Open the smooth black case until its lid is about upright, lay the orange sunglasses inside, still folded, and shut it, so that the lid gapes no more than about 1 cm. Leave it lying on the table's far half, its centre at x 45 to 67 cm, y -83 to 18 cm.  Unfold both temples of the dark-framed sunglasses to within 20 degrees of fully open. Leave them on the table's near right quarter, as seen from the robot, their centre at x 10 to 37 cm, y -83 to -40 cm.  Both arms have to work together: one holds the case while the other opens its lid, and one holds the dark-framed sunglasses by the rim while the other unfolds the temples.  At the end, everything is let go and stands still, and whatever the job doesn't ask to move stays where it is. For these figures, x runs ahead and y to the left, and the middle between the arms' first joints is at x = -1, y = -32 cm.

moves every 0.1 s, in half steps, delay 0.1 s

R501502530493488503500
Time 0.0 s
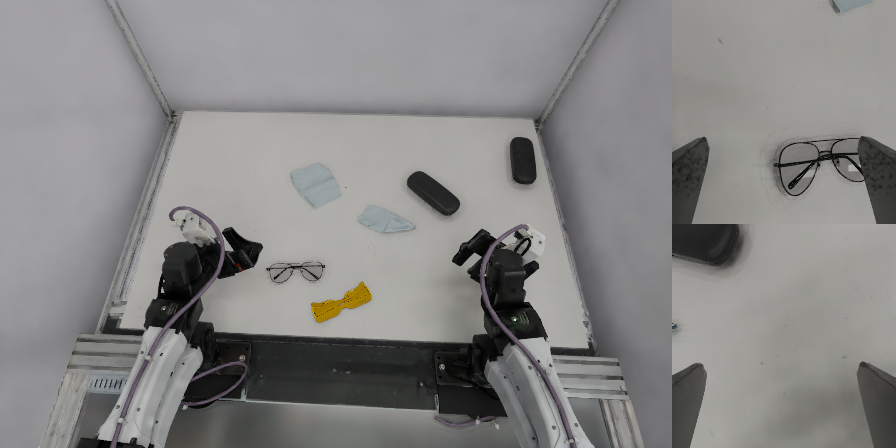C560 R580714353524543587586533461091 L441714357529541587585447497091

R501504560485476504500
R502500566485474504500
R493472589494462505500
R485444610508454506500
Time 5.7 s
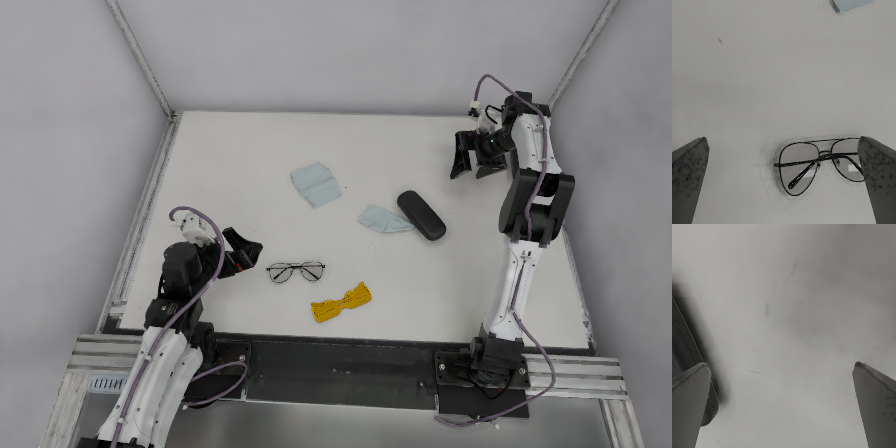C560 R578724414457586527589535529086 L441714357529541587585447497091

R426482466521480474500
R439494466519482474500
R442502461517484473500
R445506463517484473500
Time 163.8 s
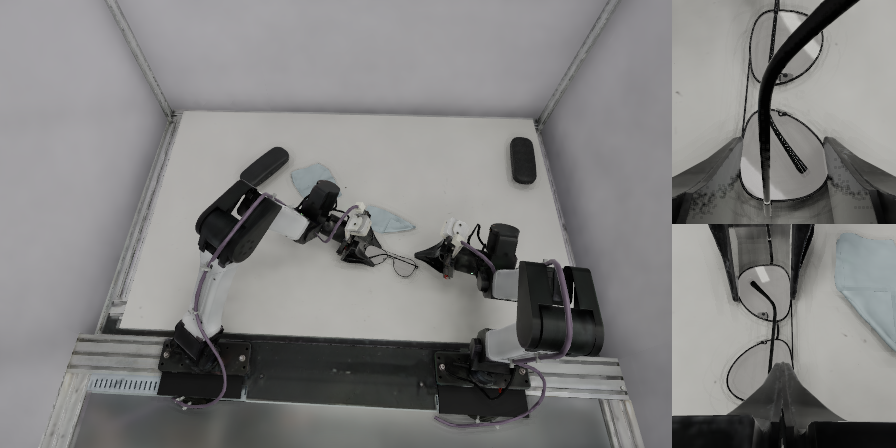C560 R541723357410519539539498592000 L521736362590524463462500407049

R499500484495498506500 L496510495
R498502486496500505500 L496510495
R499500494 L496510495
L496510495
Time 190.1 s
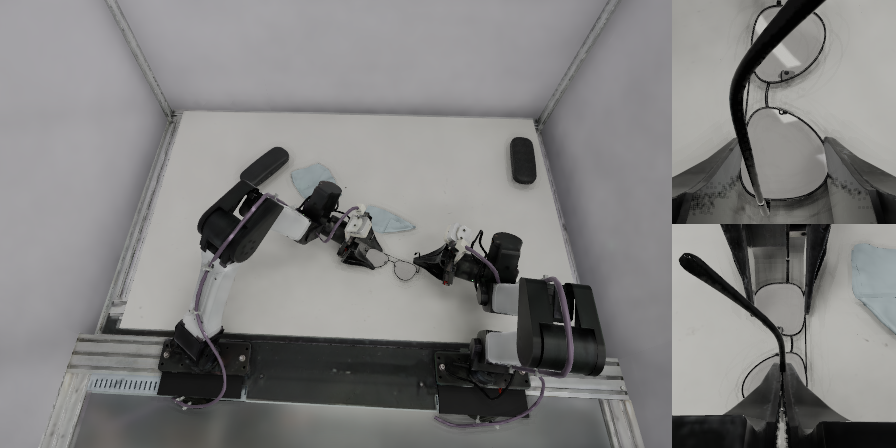C560 R540721352410515541542503591002 L521736359589522459459499409049

R502494501506498499498 L493510510502494504490
R500494503506498499498 L492510511502494504490
R500494503506498499498 L492510511502494504490
R500494503506498499498 L492510511502494504490
R500494503506498499528 L492510511502494504490
R500494503506498499528 L492510511502494504490
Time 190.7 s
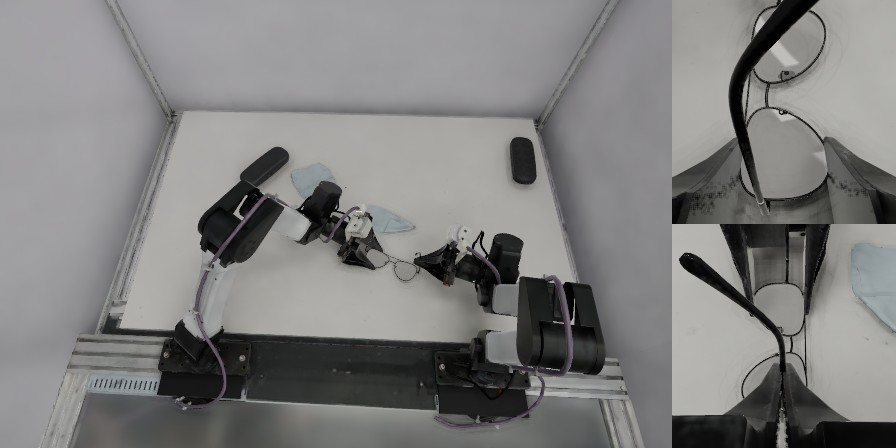C560 R540721352410514541542504591003 L521736359589522459458499409049

R500494503507498497524 L492510511502494504490
R493496500507496497500 L493510510499494504490
R493498500507496497500 L493510510499494504490
R494500501504496498500 L493508510499494504490
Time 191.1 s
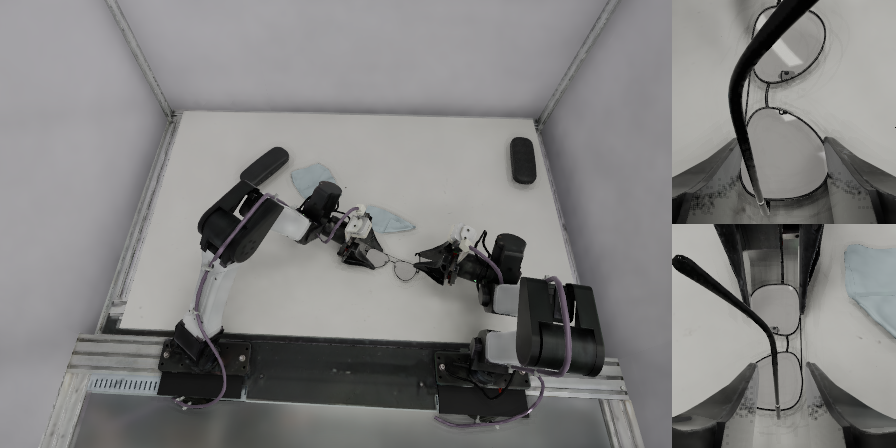C560 R541720353410513542543503590029 L521736359589522459458500409049

L493508510499494504490
R511498491 L493508510499494504490
R525494486 L493508510499494504490
R534492483 L493510510499494504490
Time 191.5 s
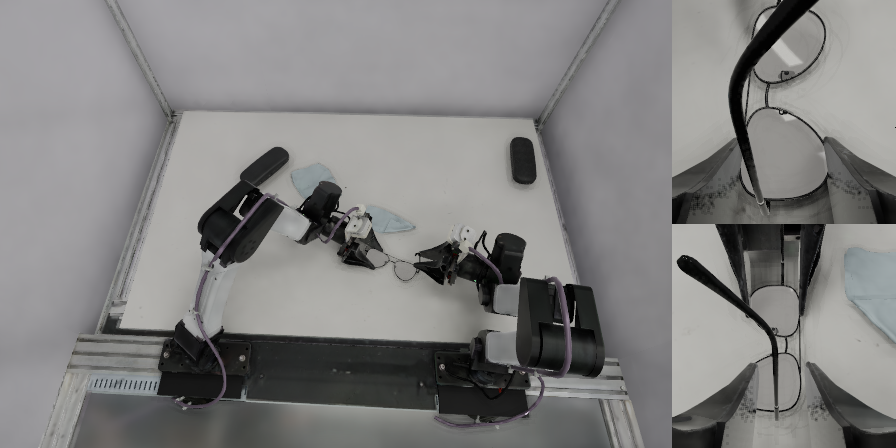C560 R541719352410513541542500591029 L521736359589522459458500409049

R527496483 L493510510499494504490
R520494492490510503500 L493508510499494504490
R518486506489520505500 L493510510499494504490
R517484510492520504500 L493510510499494504490
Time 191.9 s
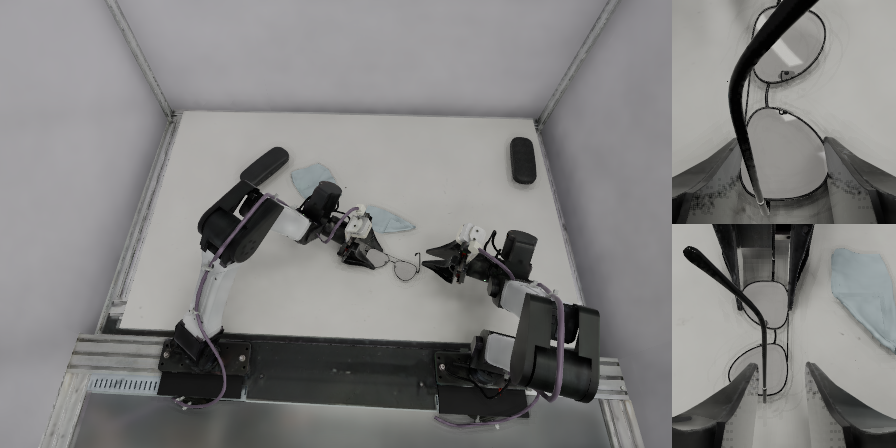C560 R545716353411513543543496590029 L521736359589522459458500409049

R516496509490518503500 L493508510499494504490
R510512503485514504500 L493510510499494504490
R508518499485512504500 L493510510499494504490
R510520497486510502500 L493508510499494504490
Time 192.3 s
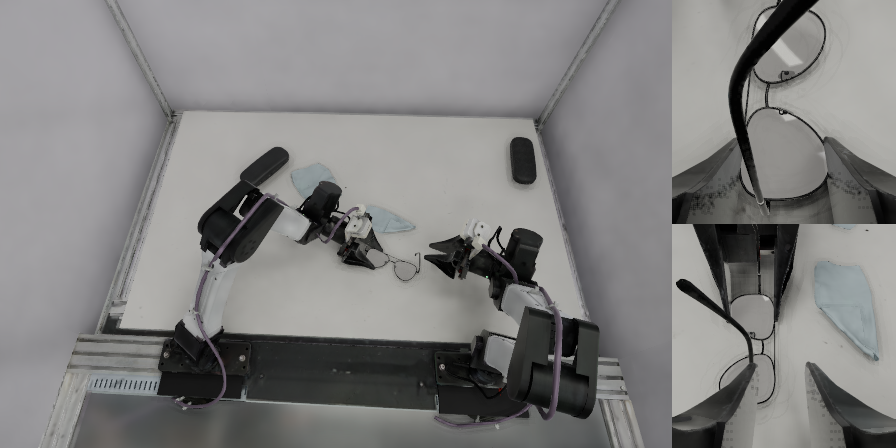C560 R547712354412512547546495589029 L521736359589522459458500409049

R508520496489508502500 L493508510499494504490
R507518497489508502500 L493510510499494504490
R505514496492506501500 L493510510499494504490
R502508497494502501500 L493508510499494504490
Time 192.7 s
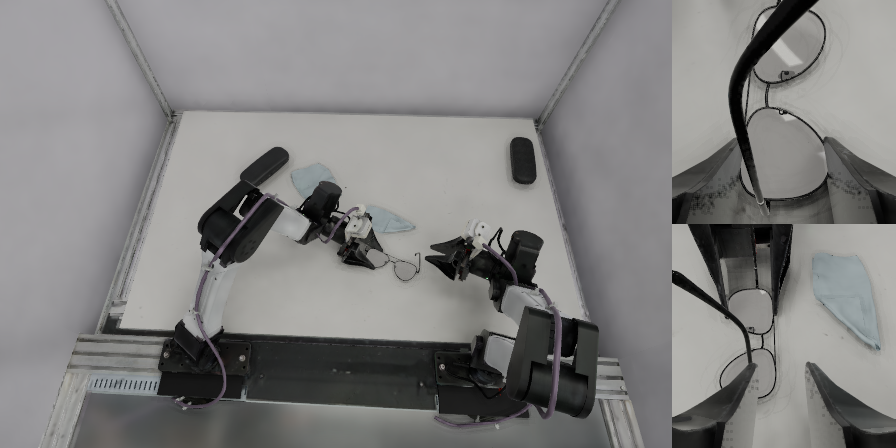C560 R547714354414513549549499587029 L521736359589522459458500409049

L493508510499494504490
L493508510499494504490
L493510510499494504490
L493510510499494504490
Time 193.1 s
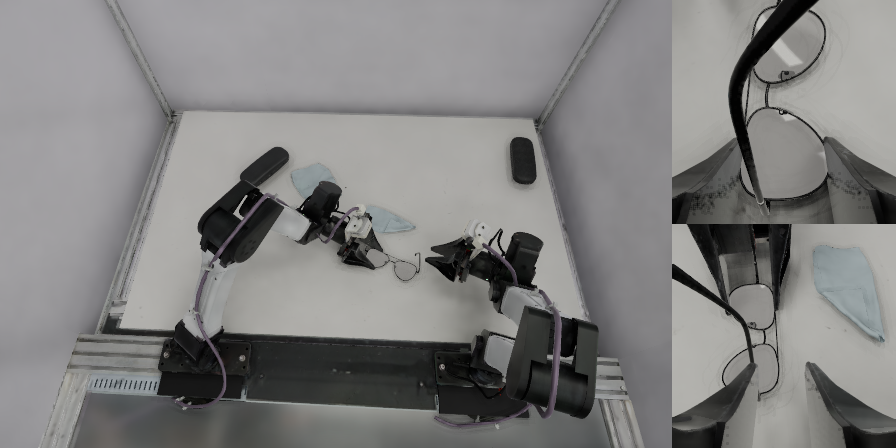C560 R548715354414514550550501586029 L521736359589522459458500409049

L493510510499494504490
R500496503 L493508510499494504490
R500496503 L493508510499494504490
R499494504 L493510510499494504490
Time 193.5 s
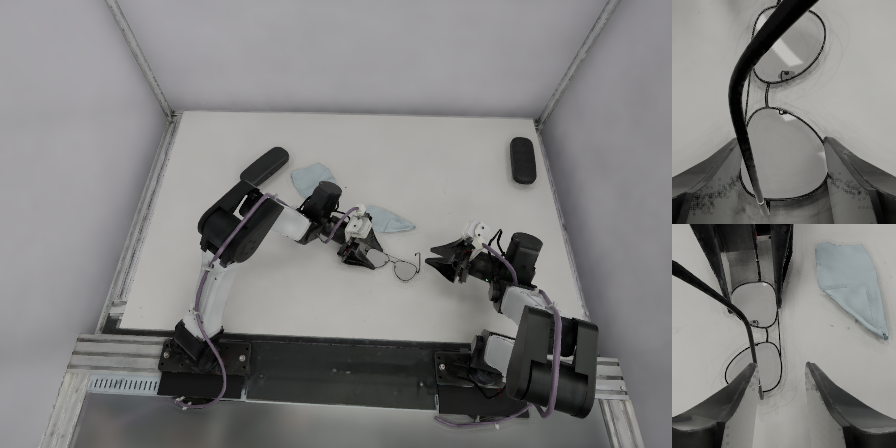C560 R548716354414514549550502586029 L521736359589522459458500409049

R499494504 L493510510499494504490
R499492504 L493510510499494504490
R499492504 L496506505499494504514
R499492504 L500502500499494504500
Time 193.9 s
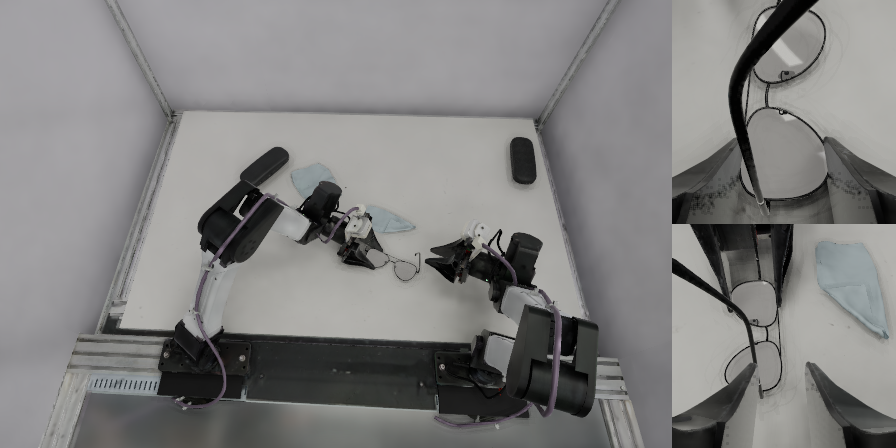C560 R548716354414514549550502586029 L521736359589522459458500409049

R500494503 L500502500499494504525
R499496502 L500504497499496504515
L499504494499496504510
L499502492
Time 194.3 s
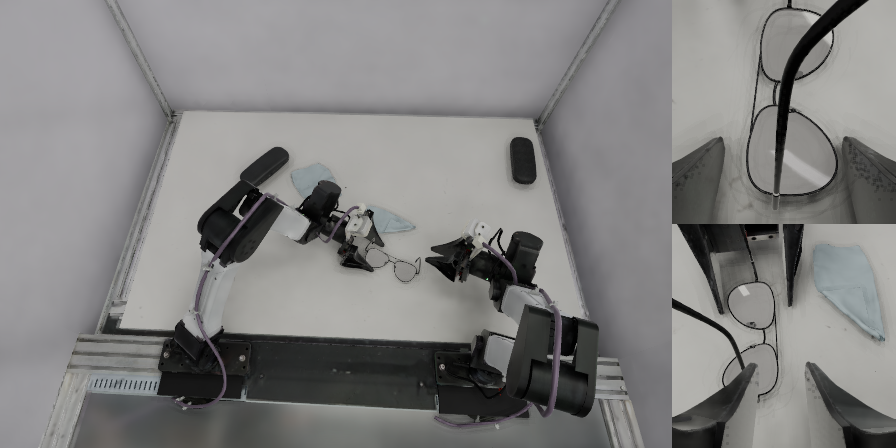C560 R548715354414514550550501587029 L521736361589522461460500408073

L499504492
L499504492
L499502492
L484498498
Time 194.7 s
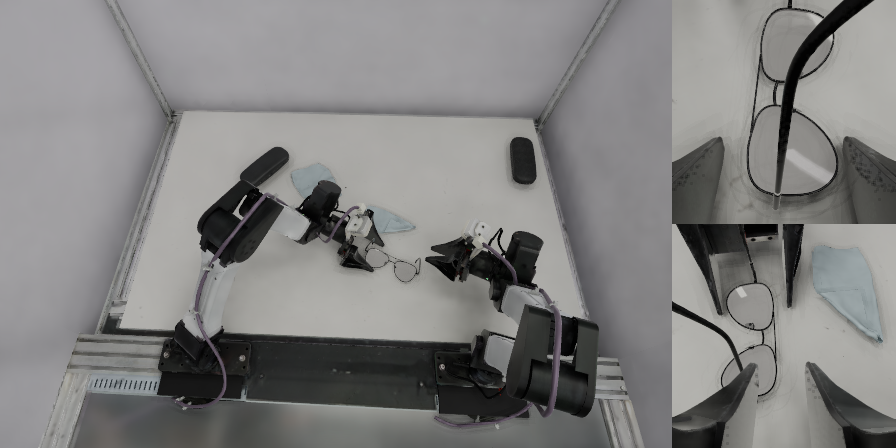C560 R548715354414514549550500587029 L521736361589522461460500408073

L467492505
L453486511
L442480515
L454480509
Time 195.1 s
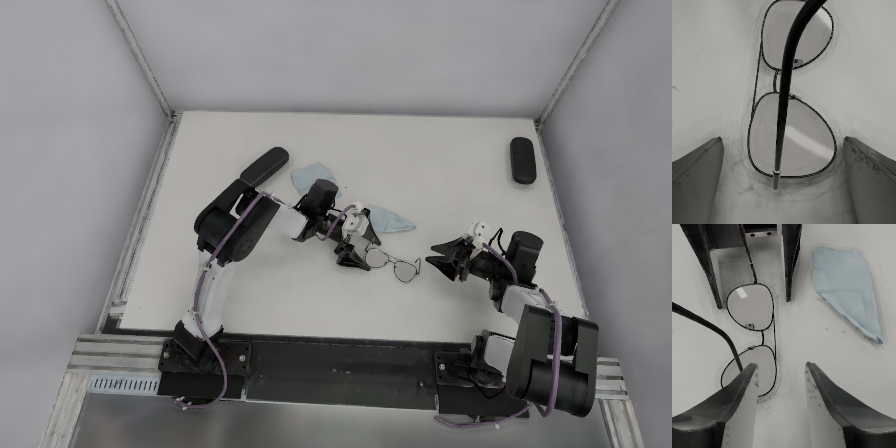C560 R548715354414513549550500587029 L518736362590523462461500408074

L463474503
L471470499
L471464499
L474462501
